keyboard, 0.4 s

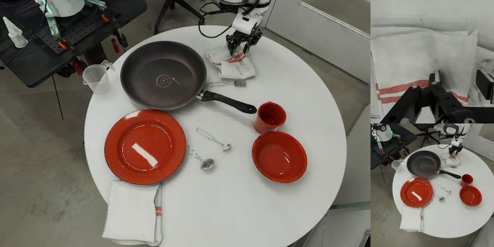R 222 705 682, -2 100 2, 96 2 26, 51. Camera 741, 1 89 46, 100 -1 0

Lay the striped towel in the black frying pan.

> r1 x51
